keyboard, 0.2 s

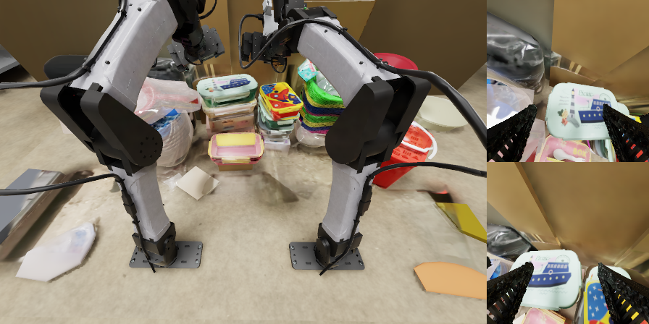R 36 208 615, -40 48 78, 91 24 33, 94. L -135 201 568, -10 65 75, 91 -24 33, 94. Camera 553, -1 78 62, 100 1 0

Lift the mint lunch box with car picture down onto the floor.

L> f2 w1
